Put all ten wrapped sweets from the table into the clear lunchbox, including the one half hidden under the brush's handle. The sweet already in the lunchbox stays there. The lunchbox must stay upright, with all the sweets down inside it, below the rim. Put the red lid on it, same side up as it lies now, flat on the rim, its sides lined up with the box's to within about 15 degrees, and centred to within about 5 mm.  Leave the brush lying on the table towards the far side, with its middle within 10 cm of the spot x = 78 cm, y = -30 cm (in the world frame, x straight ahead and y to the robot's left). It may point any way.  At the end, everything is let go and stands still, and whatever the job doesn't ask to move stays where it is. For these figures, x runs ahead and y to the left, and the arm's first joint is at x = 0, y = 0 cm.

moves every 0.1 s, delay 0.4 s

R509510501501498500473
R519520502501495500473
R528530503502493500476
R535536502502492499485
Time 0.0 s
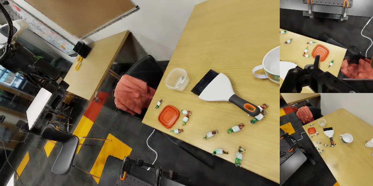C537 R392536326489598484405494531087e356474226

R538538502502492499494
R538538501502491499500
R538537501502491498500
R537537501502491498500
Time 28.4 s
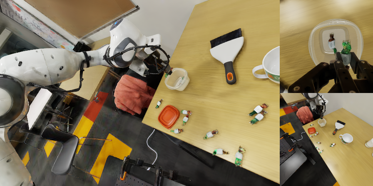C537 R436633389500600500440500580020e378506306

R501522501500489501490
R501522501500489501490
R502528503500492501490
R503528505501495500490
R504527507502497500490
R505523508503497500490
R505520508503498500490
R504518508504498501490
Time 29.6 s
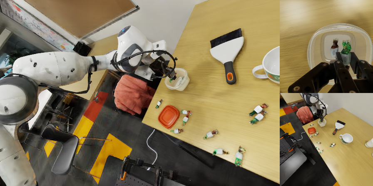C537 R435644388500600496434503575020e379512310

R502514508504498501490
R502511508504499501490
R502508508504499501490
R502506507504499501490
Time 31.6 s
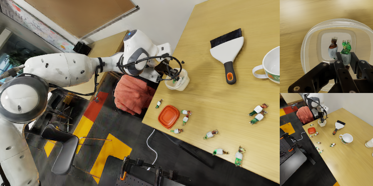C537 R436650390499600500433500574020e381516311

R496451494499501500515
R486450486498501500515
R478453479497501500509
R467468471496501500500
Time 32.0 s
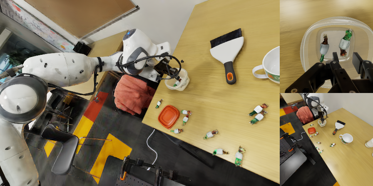C537 R437647392500600501433499574031e381514310

R461481466496501499500
R458496463496502499500
R460506463497502498500
R462512464497502498500
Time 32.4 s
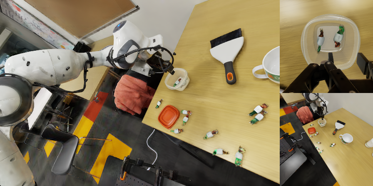C537 R433634392499600503433497574046e378507307

R464514466498502498500
R464514468
R463513470
R463513472
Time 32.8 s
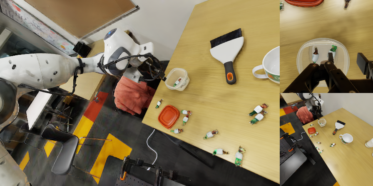C537 R421636386498600501433498574046e373501304

R466511475
R472507479
R477504482
R481502484
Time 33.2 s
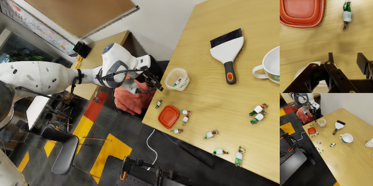C537 R411643379499600500433500574046e369500303

R483501486
R484500488
R486499489
R489497491
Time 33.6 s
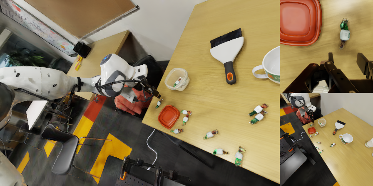C537 R404648375500600499433501574046e367500303

R491498492
R491499493
R491501493
R491502493
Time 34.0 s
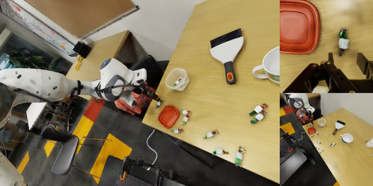C537 R401650373500600499433501574046e366500303

R493501494
R495499495
R497498496
R497498497
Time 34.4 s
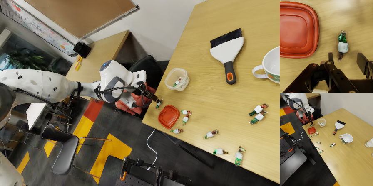C537 R399651373500600499433500574046e365500303

R497498497
R497497497
R498497498
R499496499
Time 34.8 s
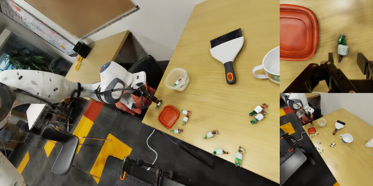C537 R399651372500600500433500575046e365500303

R499497499
R500498499
R500499499
hold
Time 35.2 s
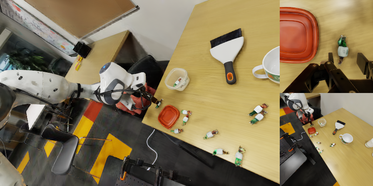C537 R398651371500600500434500575046e365499303

hold
hold
R501513503500502499500
R501525506500504499500
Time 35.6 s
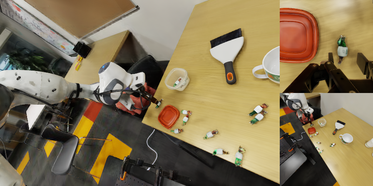C537 R398650371500600500435500576046e365499303

R501531506500504499500
R502535506
R504531507
R505525508
R506519509500501501460
R505516509500501501460
R505513509501501501460
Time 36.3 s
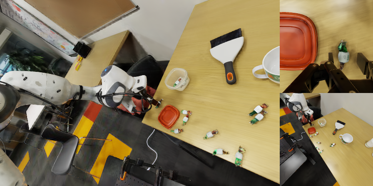C537 R397656370500600499436501577046e365502305

R504512508501500501466
R504511508501500501475
R504510507500500500481
R504492505500500500481
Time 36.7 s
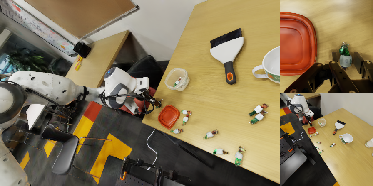C537 R397659371501600499437501578025e365505307

R503475504500500500481
R506462503
R508452502
R513449500498499501490
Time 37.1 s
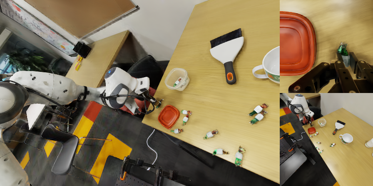C537 R397660371500600500437501578018e366504307

R518451498498498500490
R525457498497498500490
R530463499497498500490
R534470502497497500490
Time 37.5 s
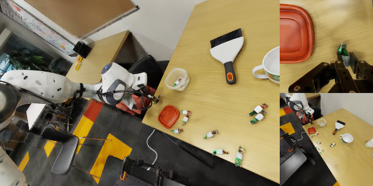C537 R400650375500600502437499578018e366500303

R538474506497497500490
R542478509497496500490
R544481510497496500490
R546484511497496499490
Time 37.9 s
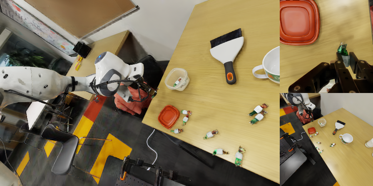C537 R407638376500600502437498578018e367495299

R547487512497496499490
R548495513497496499490
R549501514497496499490
R546515513496496499490
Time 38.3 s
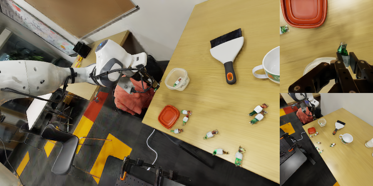C537 R416633379499600502437498577018e370495298

R542525513496497499490
R532536512497497499490
R522541511497497500490
R513537509498497501490
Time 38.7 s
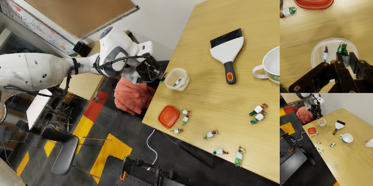C537 R431629382500600503436498577018e376498300

R508532509499497501490
R506527508
R505522508
R505520507
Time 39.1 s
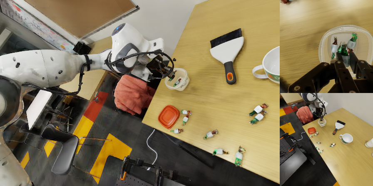C537 R438638383500600500435501576018e380505304

R505517506
R505516506
R505515505
R504515505
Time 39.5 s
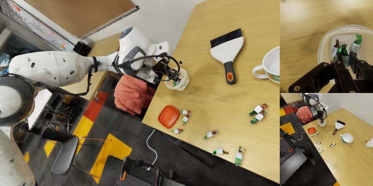C537 R438644384500600499434501575018e381509307

R504514505
R504512505
R504509505
R504507505
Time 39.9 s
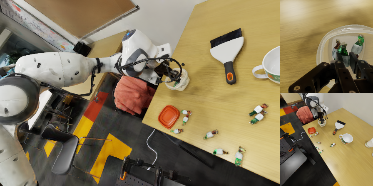C537 R439648384500600499434501575018e382511308

R504505505
R504505505
R503505504
R502504502
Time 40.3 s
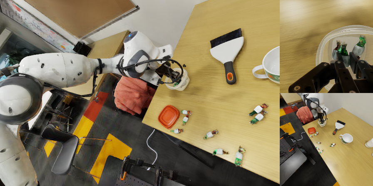C537 R439649384500600499434501575018e382513309

R501503501
hold
hold
hold
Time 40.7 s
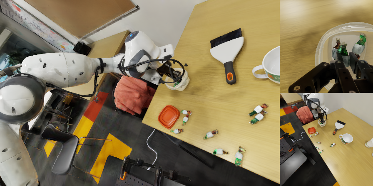C537 R439650385500600500433500575018e383514310

hold
hold
hold
hold
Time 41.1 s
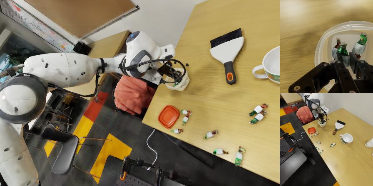C537 R440651385500600500433500574018e383515310

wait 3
R500498499500500500514
R500497499500500500511
R500485499500500500511
R499472499
R499460494500499500517
R497453486499498500517
R495456470497497500514
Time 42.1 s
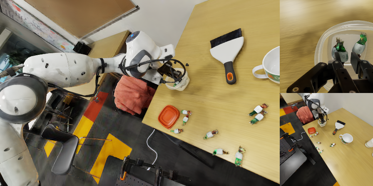C537 R440651385500600500433500574029e383514309

R492463458496496500506
R490475447496496500500
R488485442496495499500
R489494440497495499500
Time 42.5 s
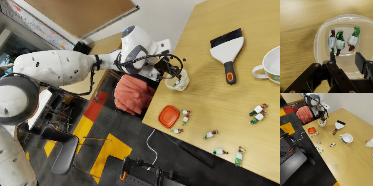C537 R441641387500600503433497574046e383508306

R490499441497495498500
R490502442498495498500
R491503444498495498500
R492503445498495498500
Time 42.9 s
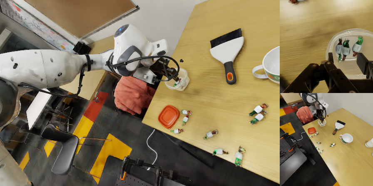C537 R439636377499600502431498573046e381501301

R492503446499495499500
R493503447499495499500
R493504448500496499500
R493505451500496499500
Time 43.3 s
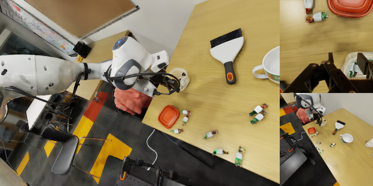C537 R436639361499600500428499570046e381495295

R492505457500496500500
R492504466500497500500
R493504474501497500500
R494505481
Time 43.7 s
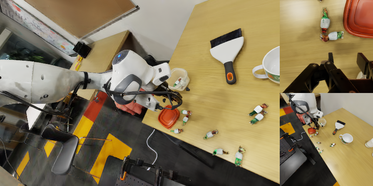C537 R435643347500600499426501567046e381492292

R495505485
R496505487
R497504490501499501500
R498505493
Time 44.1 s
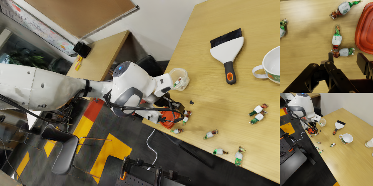C537 R434646339501600499424502566046e382491290

R499506496
R499507498501499500500
R500509498
R500508498
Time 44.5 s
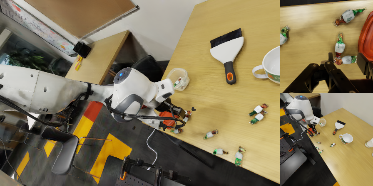C537 R433648335500600499424501565046e383491289

R501506498
R501504499
R501502500
hold
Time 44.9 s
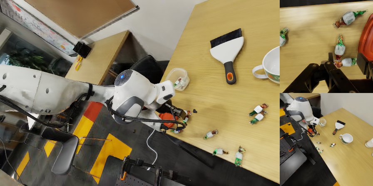C537 R432650334500600500423500564046e384492289

hold
hold
hold
R502512500500506500500
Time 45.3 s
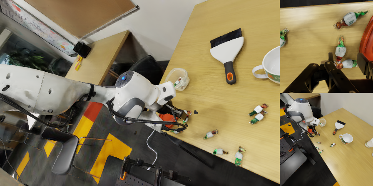C537 R432650334500600500423500564046e385492290

R503524501500513500500
R503529501499512500500
R503530502499508500500
R503524504499505500500
R503518505500503500500
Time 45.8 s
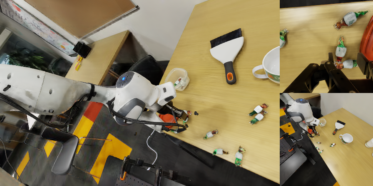C537 R432652334500600501426500567046e386494291

R503512505500503500460
R502508505500502500460
R502505504500502500460
R500505504500502500466
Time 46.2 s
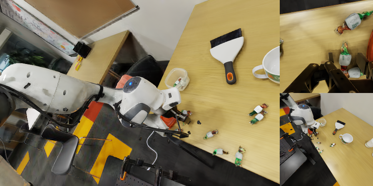C537 R432660333500600500429500571046e388498295

R499506503500502501475
R498506503499501501481
R497488502499501501481
R496470501499501501481
